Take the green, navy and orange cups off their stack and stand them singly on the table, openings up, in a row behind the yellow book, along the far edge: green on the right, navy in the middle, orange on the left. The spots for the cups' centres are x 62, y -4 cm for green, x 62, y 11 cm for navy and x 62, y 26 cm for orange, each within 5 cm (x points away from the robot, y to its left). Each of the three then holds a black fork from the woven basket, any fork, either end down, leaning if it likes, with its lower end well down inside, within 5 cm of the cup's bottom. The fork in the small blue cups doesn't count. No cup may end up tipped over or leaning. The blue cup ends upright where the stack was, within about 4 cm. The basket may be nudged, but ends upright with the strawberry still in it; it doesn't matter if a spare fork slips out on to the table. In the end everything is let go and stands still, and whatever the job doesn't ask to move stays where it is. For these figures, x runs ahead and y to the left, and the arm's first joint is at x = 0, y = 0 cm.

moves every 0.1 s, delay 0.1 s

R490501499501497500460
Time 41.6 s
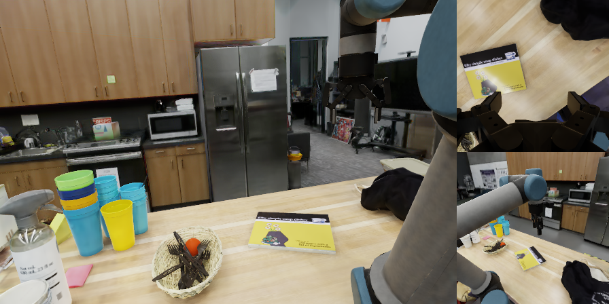C514 R577530409501600502589500455085

R480501497503494501460
R459502494505487501460
R447504492507483501463
R432506491508478501479
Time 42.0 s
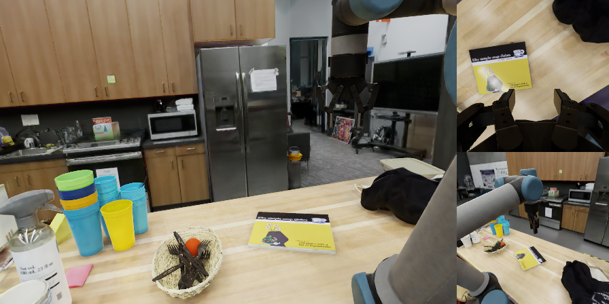C514 R568530408500600507593502464047

R428506490509477502488
R424506489509476502500
R425507489509477502500
R424508489508478502500
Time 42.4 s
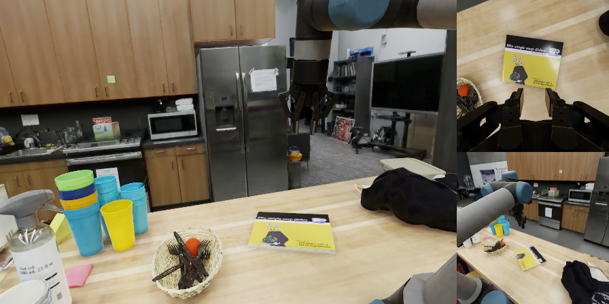C514 R542531405494598518600507493030

R425508490508478502500
R425508490508479501500
R425509491508479501500
R425509491507480501500
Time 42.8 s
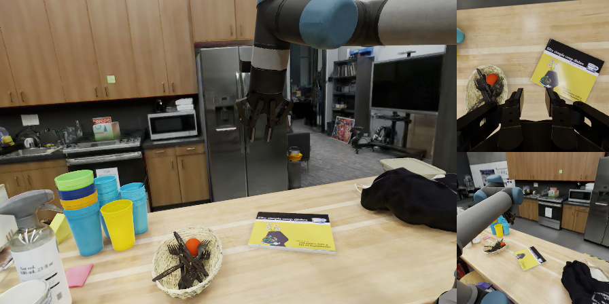C514 R514532402485595527597509522030

R425507492507480501500
R425506492507480501500
R424505492508481501500
R425505493508482501500
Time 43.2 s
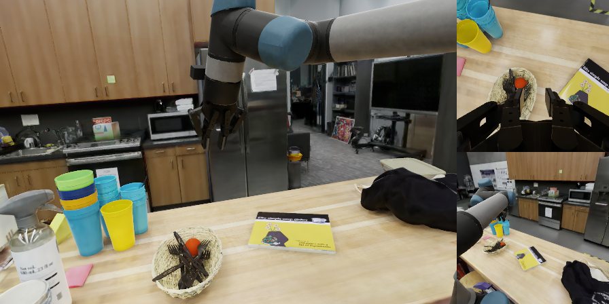C514 R486534399476592531588507546030

R425505494508482501500
R425506494507482500500
R424506494506483500500
R424506494506484500500
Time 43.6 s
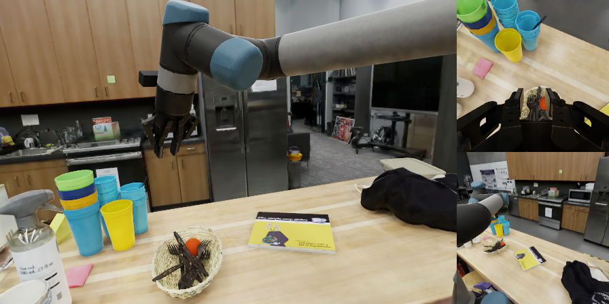C514 R459535396468589533575503566030

R424506495506484501500
R424506495506485501500
R424506496506485501500
R428506496506487501500
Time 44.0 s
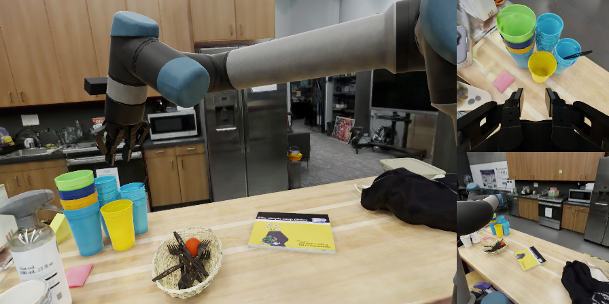C514 R431536395460585533561499579030

R433506496505487500500
R448506496504490500500
R460506497503492500500
R480505498501497500500
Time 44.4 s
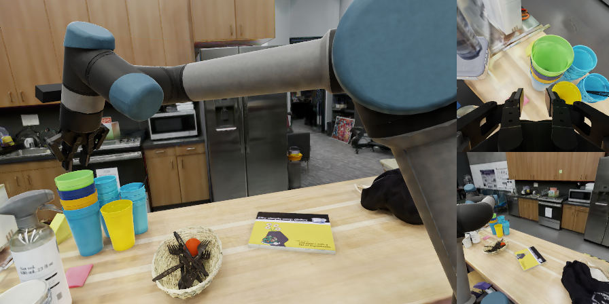C514 R408537393454583532549494587030

R491503499
R500503500
R500503500
R500503500
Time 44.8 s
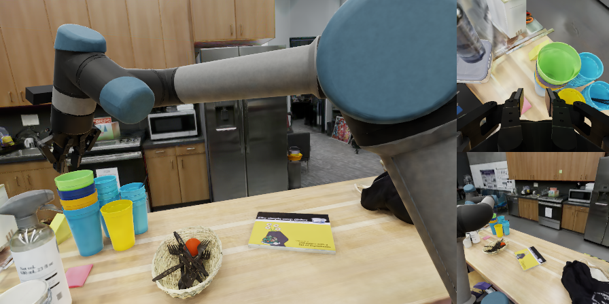C514 R405538393453583532548493588030

R500503500
R500503500
R500502500
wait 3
R494503504
R488505509501499501500
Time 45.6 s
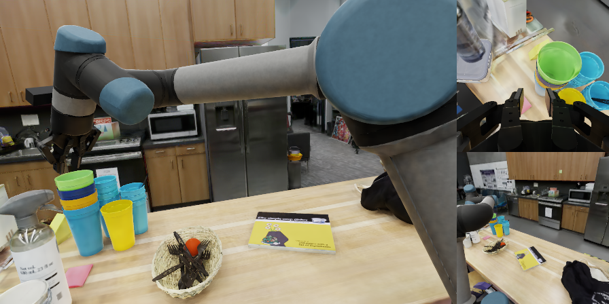C514 R404538393453583531547493588030

R478508518
R472508523501500502500
R469511526
R471514524501500502500
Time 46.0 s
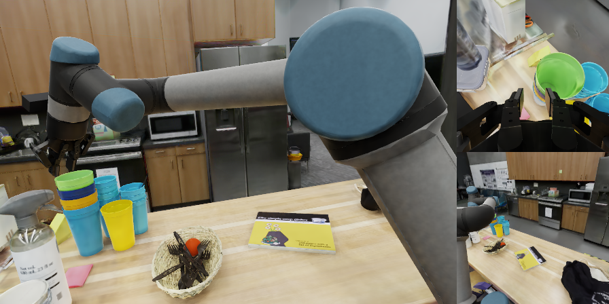C514 R396541399452582532547493588030

R478517518
R484519512
R491517507
R494515505
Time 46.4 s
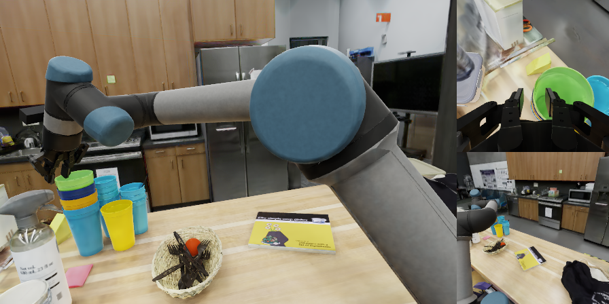C514 R389548405451581532547493588030

R497507503
R499504502
hold
hold
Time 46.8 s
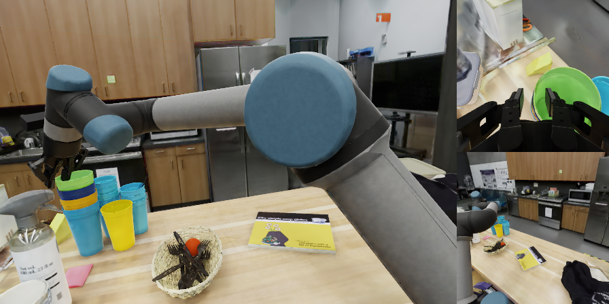C514 R388551406451581532547493588030

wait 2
R500500501500500500470
R500499500500500500470
R500499500500500500472
R500499500500500500488
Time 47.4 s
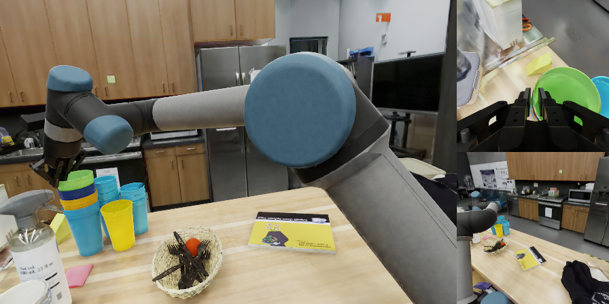C514 R388551406451581532547493588008

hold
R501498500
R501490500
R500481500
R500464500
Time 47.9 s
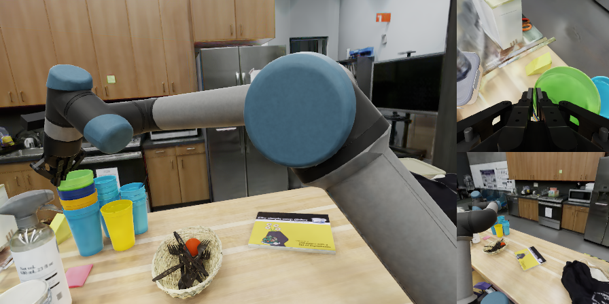C514 R388550406451581532547493588004

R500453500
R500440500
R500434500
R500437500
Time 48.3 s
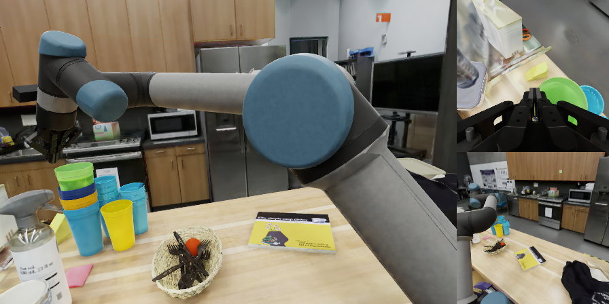C514 R388532406451581532547493588001

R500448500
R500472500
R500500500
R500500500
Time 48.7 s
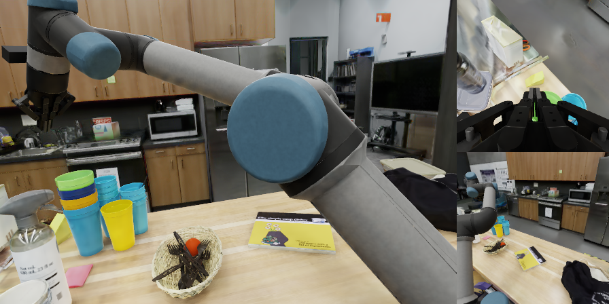C514 R388516406451581532547493588002

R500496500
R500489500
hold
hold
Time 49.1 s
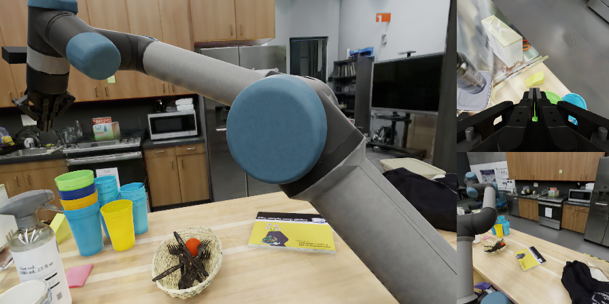C514 R388516406451581532547493588002

hold
R501510499500500500529
R502521499500500500529
R504538498500500500528
R505545497500500501514
